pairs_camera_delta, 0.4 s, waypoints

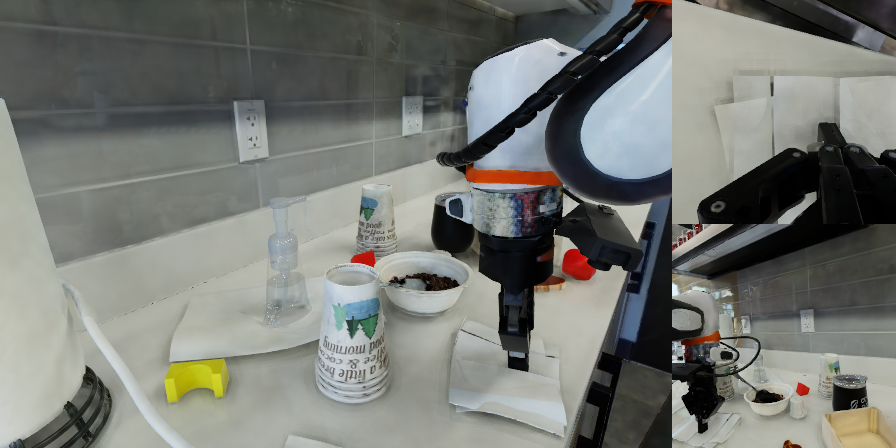R 217 164 460, 14 96 26, -46 29 -84, 0. Camera 320, -3 -95 -31

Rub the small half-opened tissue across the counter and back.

position x=-33 y=+20 z=-24 rotation rx=-0.9 ry=+0.9 rz=-0.3
